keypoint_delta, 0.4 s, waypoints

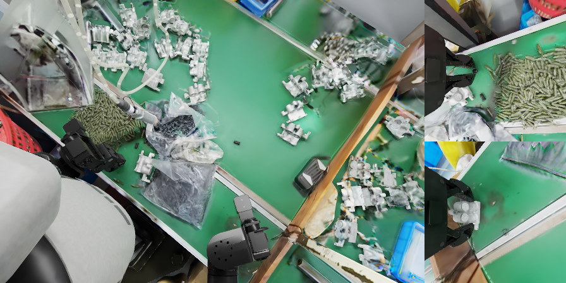R 126 901 -183, 6 97 -22, 97 0 25, 66. L -342 892 90, 7 100 -4, 78 -3 62, 12. Camera 915, 0 98 20, 100 0 0

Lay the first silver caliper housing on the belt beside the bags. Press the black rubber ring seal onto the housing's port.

R489442517542507562463502531 L509466489539484540554495563
